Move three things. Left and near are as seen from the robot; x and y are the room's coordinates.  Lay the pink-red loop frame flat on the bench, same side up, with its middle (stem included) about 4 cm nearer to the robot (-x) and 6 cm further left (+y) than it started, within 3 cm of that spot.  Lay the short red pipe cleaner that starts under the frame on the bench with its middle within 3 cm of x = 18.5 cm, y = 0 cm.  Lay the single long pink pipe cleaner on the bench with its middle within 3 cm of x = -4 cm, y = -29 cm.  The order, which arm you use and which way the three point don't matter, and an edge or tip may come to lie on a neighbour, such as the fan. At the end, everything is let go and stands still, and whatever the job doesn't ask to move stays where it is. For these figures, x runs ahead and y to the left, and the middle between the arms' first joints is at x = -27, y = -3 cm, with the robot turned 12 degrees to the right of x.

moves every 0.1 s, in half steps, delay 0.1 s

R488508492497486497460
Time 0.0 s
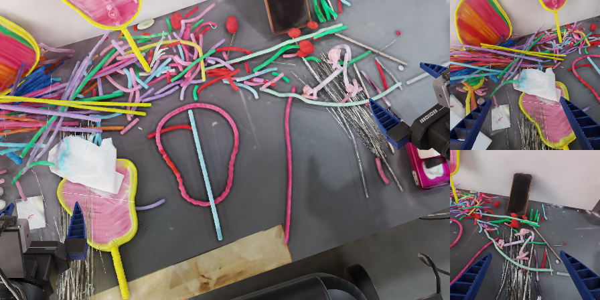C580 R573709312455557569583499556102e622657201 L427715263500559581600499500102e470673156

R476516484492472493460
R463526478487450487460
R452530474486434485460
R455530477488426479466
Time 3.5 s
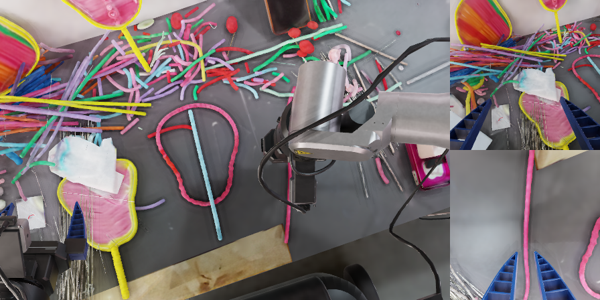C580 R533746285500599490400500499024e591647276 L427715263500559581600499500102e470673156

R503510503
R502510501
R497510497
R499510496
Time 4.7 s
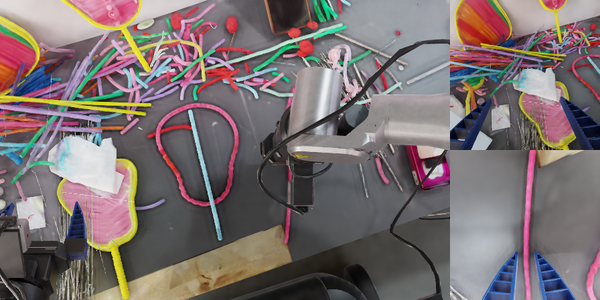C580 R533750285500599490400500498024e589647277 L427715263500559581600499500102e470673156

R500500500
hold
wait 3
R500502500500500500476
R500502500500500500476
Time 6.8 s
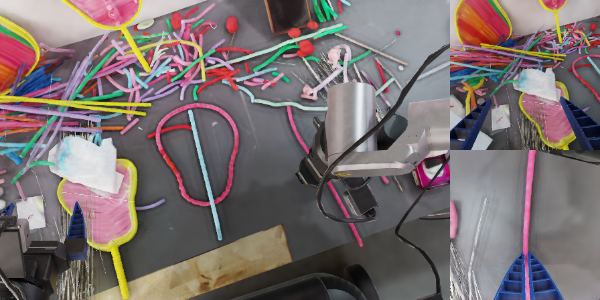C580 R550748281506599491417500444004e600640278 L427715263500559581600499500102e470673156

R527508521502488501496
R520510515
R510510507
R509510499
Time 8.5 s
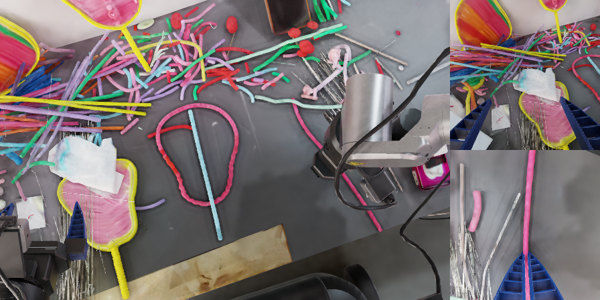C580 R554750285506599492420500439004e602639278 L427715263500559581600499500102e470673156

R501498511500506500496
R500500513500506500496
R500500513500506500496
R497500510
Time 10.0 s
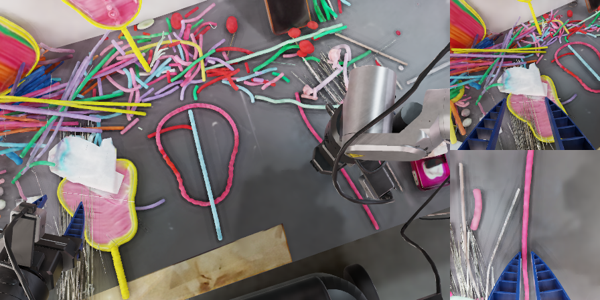C580 R554748286505599491418500443015e604636278 L438718265525568569595499467041e453671162

R498424508500500500505 L565518521476582515487
R509402518502500501540 L560516521477582520500
R527392521502500501540 L558514523481582521500e407456621
R558402535504498501540 L557514520484582524500e424450625
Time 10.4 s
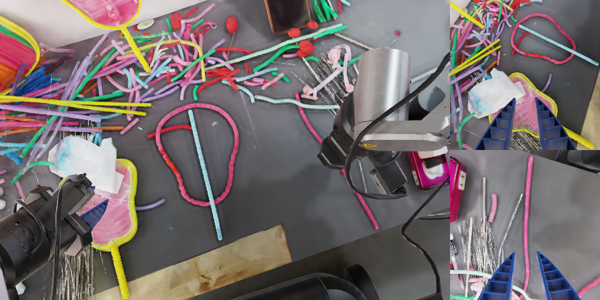C580 R557730288506599490417499444051e610627279 L451722269547581535560500420029e433666181

R580418540502498501540 L550518516485584529500
R588436539503502499539 L553514517491584529500
R581442536503502499524 L552512521497582530500
R569452528503502499508 L555514520501582530500e511464609
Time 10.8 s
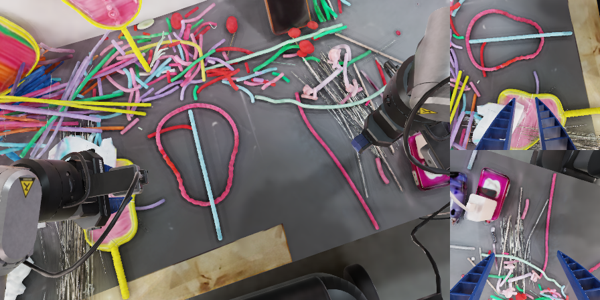C580 R573716294506599490418499443100e621614275 L461726271538592501504500400029e428659205

R560458528 L555516520503582530500e518460602
R544466520 L550516520509582530500
R538474519 L554516522512584529500
R520486511 L559520519517582524500
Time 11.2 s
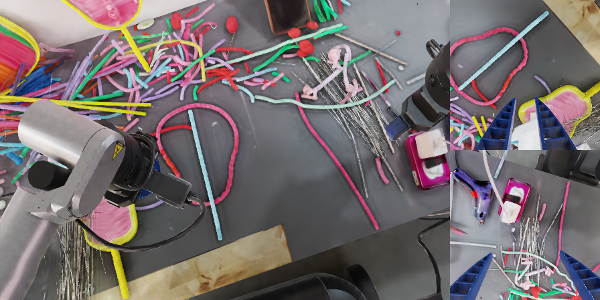C580 R583710298506599491418500443101e626607270 L472730275515598491446500416029e433654223

R506494506 L560522521520582523500e534480553
L559530519521576519500e528480545
L553532519522572516500
L544538512518560510500
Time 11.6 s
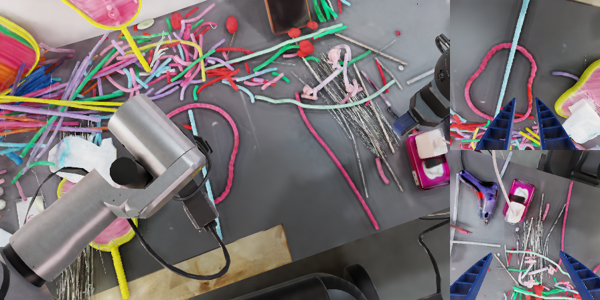C580 R584709299506599492417500444101e627606270 L484735280498600503410500457029e440652232

L543538512515548507500
L529536509508526502500e520496517
L523532505502508501500e521494519
L506518506
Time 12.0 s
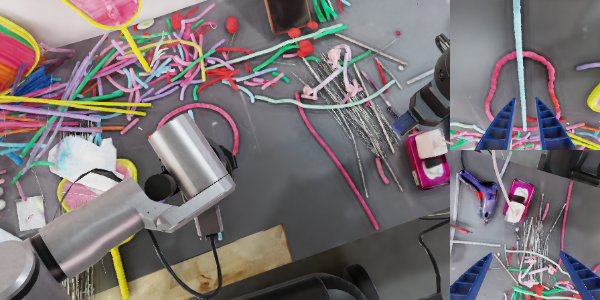C580 R584709299506599492417500444101e627606270 L490743282498599510403500477029e444652234

L504506501
hold
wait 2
L499504502
L499508502
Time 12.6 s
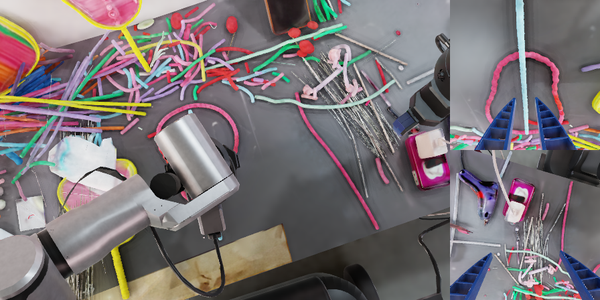C580 R584709299506599492417500444101e627606270 L491744282497599510403500477029e446652235

L502510501
L504510499
L503508497
L503508497e502492507
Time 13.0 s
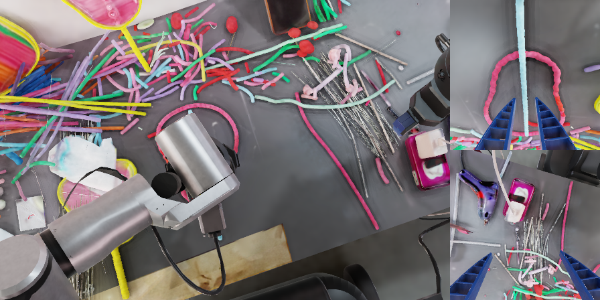C580 R584709299506599492417500444101e627606270 L491745282497599510403500477029e446652235

L503510499e503492509
L499510502
L502510501
L503506499
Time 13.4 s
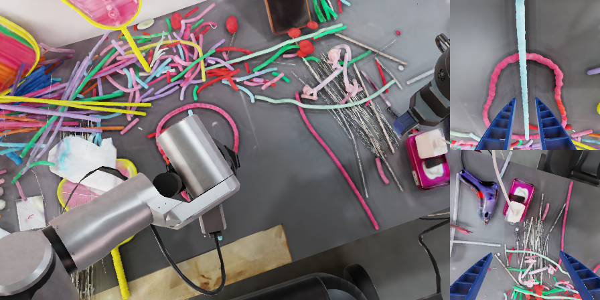C580 R584709299506599492417500444101e627606270 L492747283497599510403500477029e447652236

L501508498
L501510498
L501512496
L501510496
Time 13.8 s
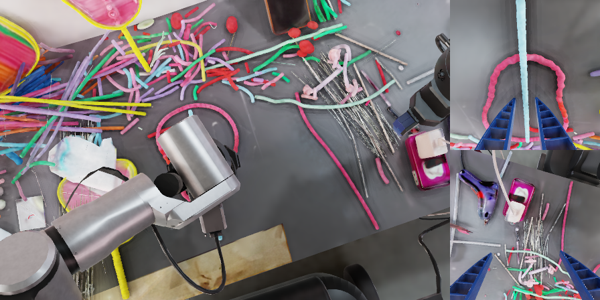C580 R584709299506599492417500444101e627606270 L492748283497599510403500477029e448652236

L501508498
L503508499
L503508499
L501508496
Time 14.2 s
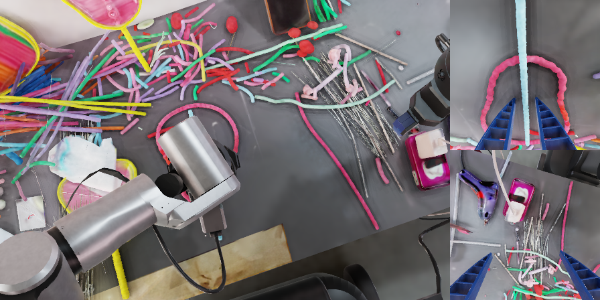C580 R584709299506599492417500444101e627606270 L492750283497599510403500477029e448653236

L501508498
L501508498
L503506499
L500500500
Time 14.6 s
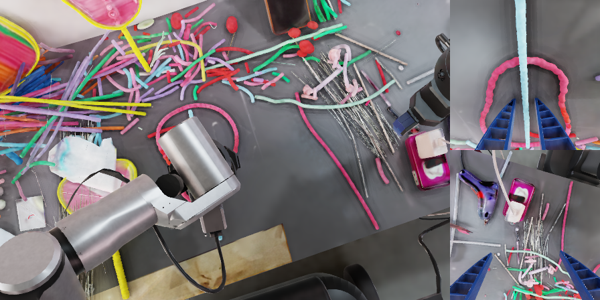C580 R584709299506599492417500444101e627606270 L492750283497599510403500477027e449653236

L500500500
hold
hold
L503500499500500500472
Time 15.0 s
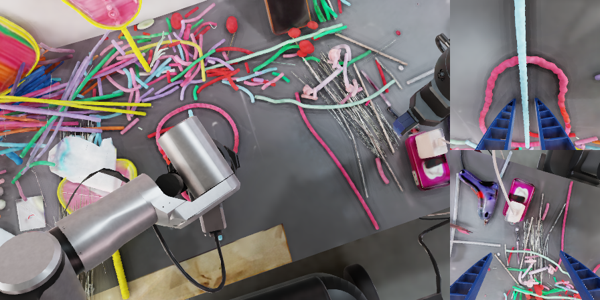C580 R584709299506599492417500444101e627606270 L491750283497599510403500477027e449653236

L503500499500500500472
L502500501500500500486
L500500500
hold
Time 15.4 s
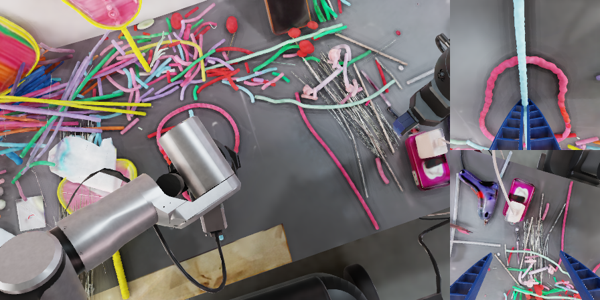C580 R584709299506599492417500444101e627606270 L492750283497599510403500477004e448653236

hold
L500492500
L500484500
L502468501
L501454503
L501468504
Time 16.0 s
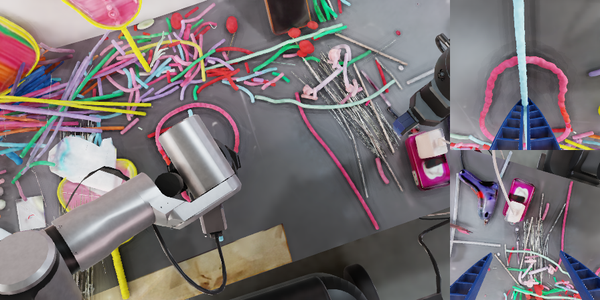C580 R584709299506599492417500444101e627606270 L492745282497599510403499477004e447652236

L501488504
hold
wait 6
L496498480500510500497
L489498461500520500497
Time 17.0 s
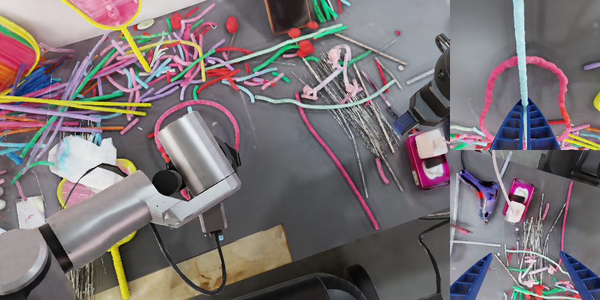C580 R584709299506599492417500444101e627606270 L492743282498599511402500479004e444650236

L483502442500534500497
L483502436500544500497
L485518443500538500497
L489534456500528500497
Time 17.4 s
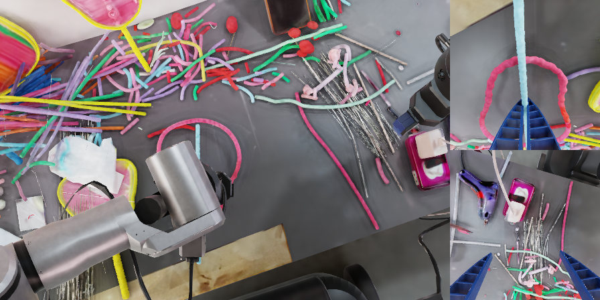C580 R584709299506599492417500444101e627606270 L489744271501599511400500505004e437649232

L492540472497514501497
L496538486
L501522498
L501508498
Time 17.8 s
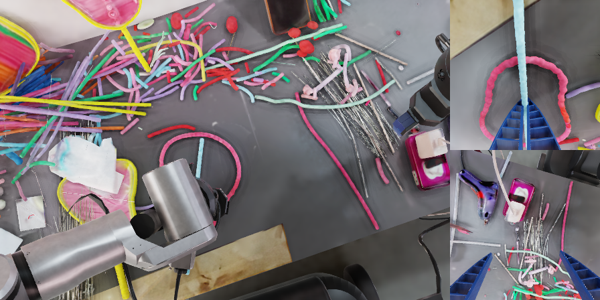C580 R584709299506599492417500444101e627606270 L488750267501599510401500511004e436651230

hold
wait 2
L500502500500500500517
L501500498500500500517
L501486498500500500512
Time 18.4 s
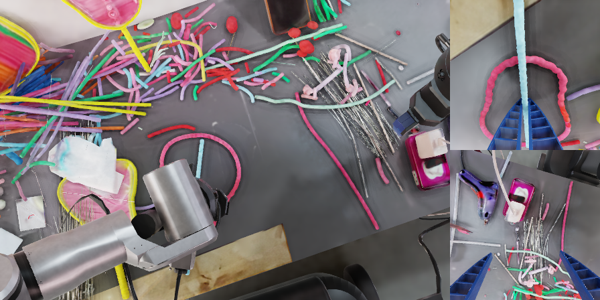C580 R584709299506599492417500444101e627606270 L488750268501599510401500511018e436651230

L501470496
L496450507498480499500
L491440516494458498500
L483452539491434495500
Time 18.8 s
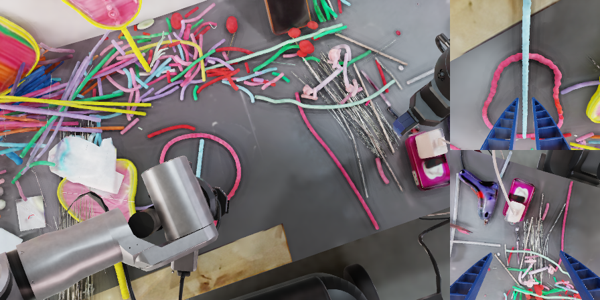C580 R584709299506599492417500444101e627606270 L487742268500600507400500496019e435649231

L478472554489416494500
L474488561489408494500
L479496558490408491500
L478500554491406489500
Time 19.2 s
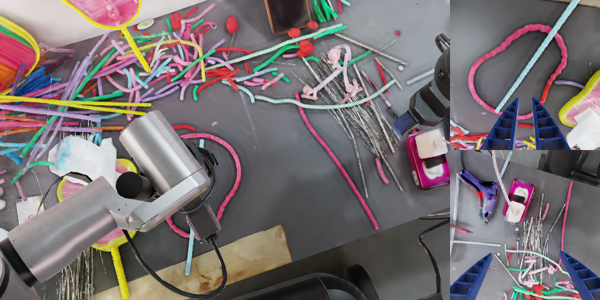C580 R584709299506599492417500444101e627606270 L482738279503600500423502437019e438648233

L478502550492406487500e510498509
L479504552494410486500e506496508
L475502557498412487500
L479504552500418485500
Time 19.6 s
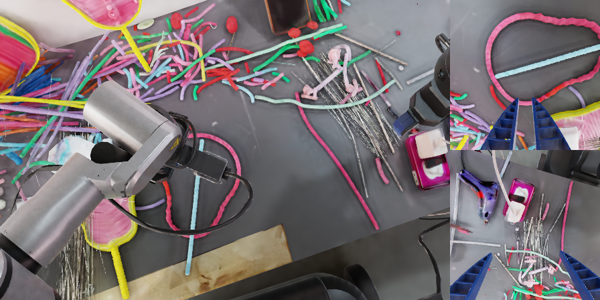C580 R584709299506599492417500444101e627606270 L478739290513599501480504402019e440649234

L481510546502426488500
L483514541501440490500
L485516539502452492500
L484518531501470496500
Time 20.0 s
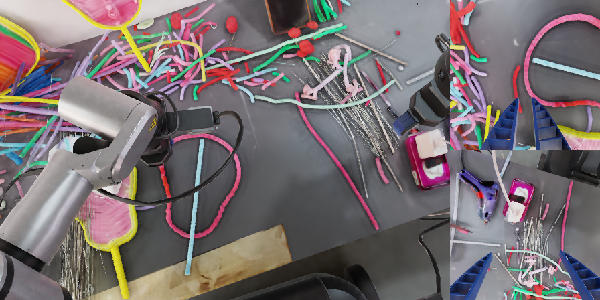C580 R584709299506599492417500444101e627606270 L474741299518598510526505403019e442651234

L488518525501486498500
L493508517501494498500
L499500508
hold
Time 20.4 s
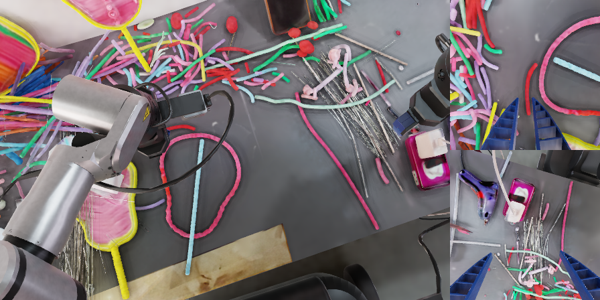C580 R584709299506599492417500444101e627606270 L473743302518598511532505405019e445651235

hold
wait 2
L501514498
L501528496
L500532494
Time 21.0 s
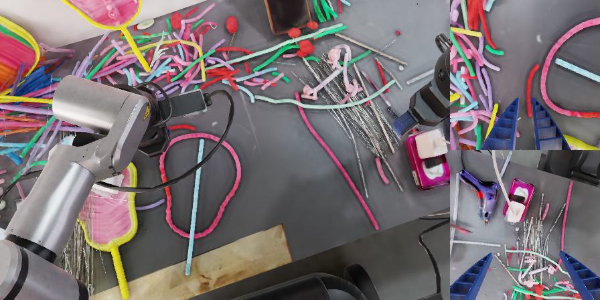C580 R584709299506599492417500444101e627606270 L473746303519598512532505405019e446652235

L499530496
L499522497
L501516496
L499508496500500500480
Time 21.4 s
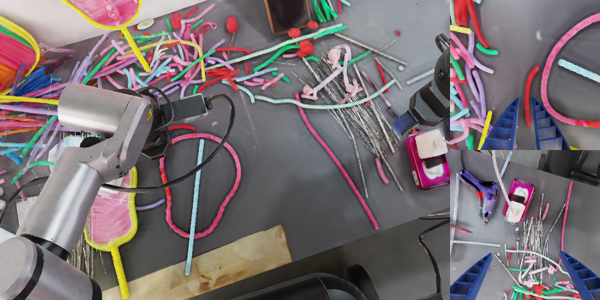C580 R584709299506599492417500444101e627606270 L473750302518598512532505405019e449653236

L501504496500500500480
L499502497499500502492
hold
hold
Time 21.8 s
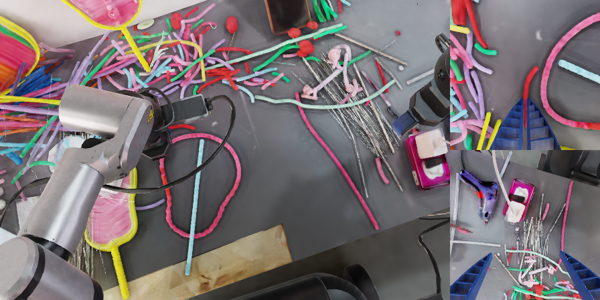C580 R584709299506599492417500444101e627606270 L473750302518598512532506405004e449653236

hold
L499494497
L499486497
L500468500
L499456502
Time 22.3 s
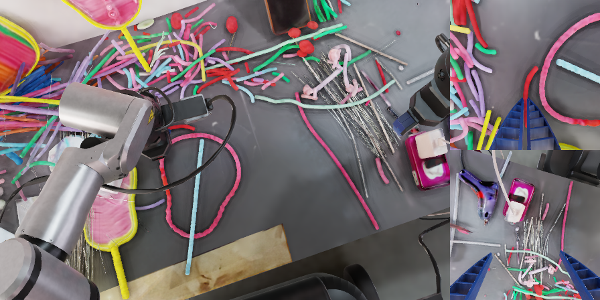C580 R584709299506599492417500444101e627606270 L473747301518598511532505405004e447653235

L499470504
L499488504
hold
hold
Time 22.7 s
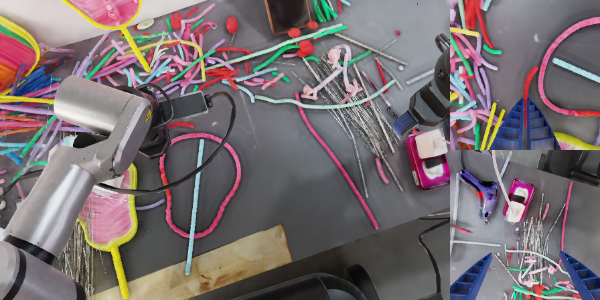C580 R584709299506599492417500444101e627606270 L473744302518598511532505405004e443651234

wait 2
L475496494
L449494488
L435512486
L444530486
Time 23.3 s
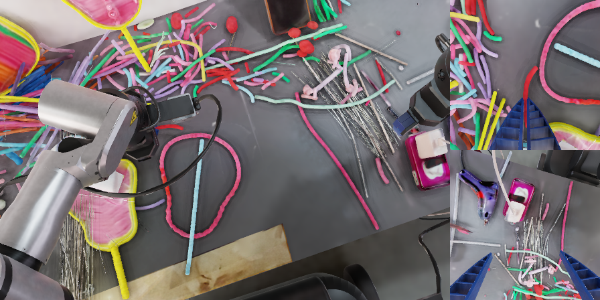C580 R584709299506599492417500444101e627606270 L465744300518598512531506405004e441651233

L465538491
L486534498
L506518500
L504506499
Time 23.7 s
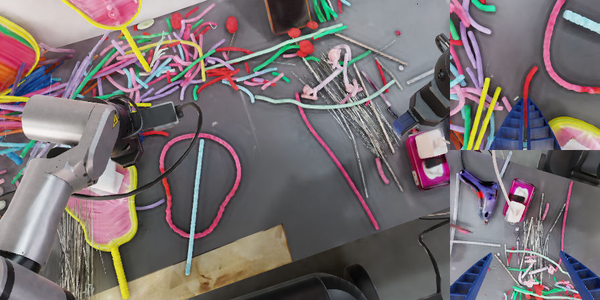C580 R584709299506599492417500444101e627606270 L461750299518598511532505405004e441653232

hold
hold
L500500500501500498516
L500500500501500498516
L498484499500498500513
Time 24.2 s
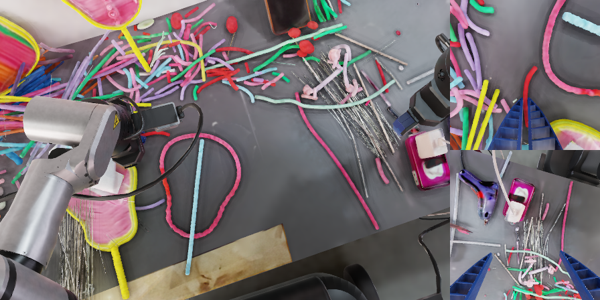C580 R584709299506599492417500444101e627606270 L461750299518598512532505405018e440652232

L496470499
L491442495500502500540
L485420487500502500540
L473408472500502500540
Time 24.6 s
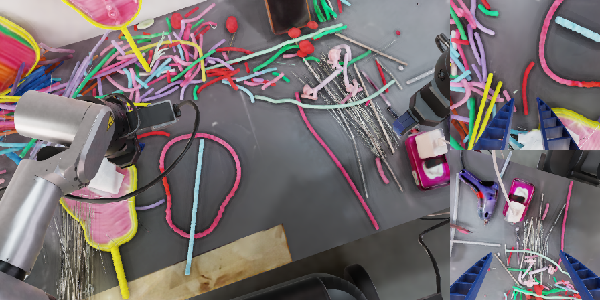C580 R584709299506599492417500444101e627606270 L459739297518598511532505406053e434649228

L466410455499502497540
L462428448498500499537
L463444450498500499521
L474460458499500497506
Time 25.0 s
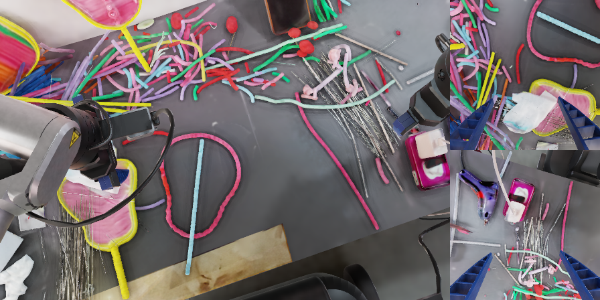C580 R584709299506599492417500444101e627606270 L452724288519598509532503405101e422642220

L477468467
L491482482
L497494495e494486500
Le498490506
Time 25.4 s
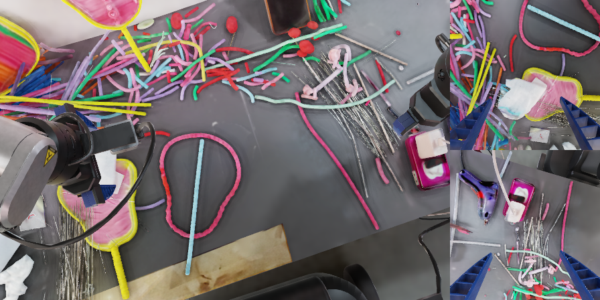C580 R584709299506599492417500444101e627606270 L449720284519598509533503406101e417639216

hold
hold
hold
hold
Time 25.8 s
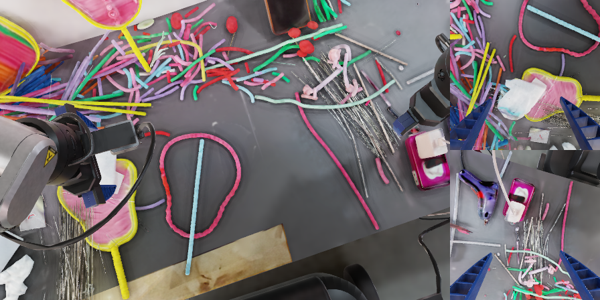C580 R584709299506599492417500444101e627606270 L449720284519598509533503405101e417638216

hold
hold
hold
hold
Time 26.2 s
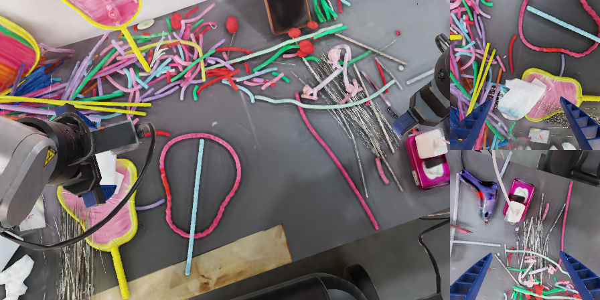C580 R584709299506599492417500444101e627606270 L449720284519598509532503405101e417638216

hold
hold
hold
hold
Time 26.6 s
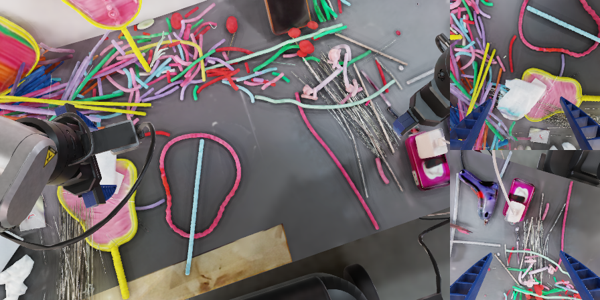C580 R584709299506599492417500444101e627606270 L449720284519598510532503405101e417638216

hold
hold
hold
hold
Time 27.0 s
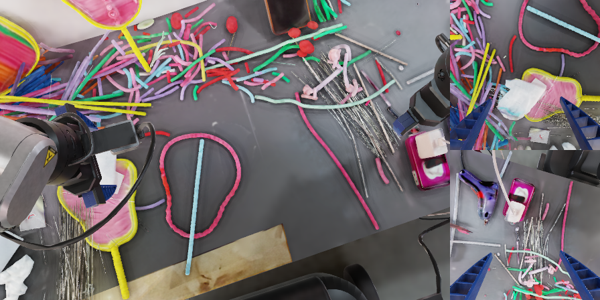C580 R584709299506599492417500444101e627606270 L449720284519598510532503405101e417638216

done
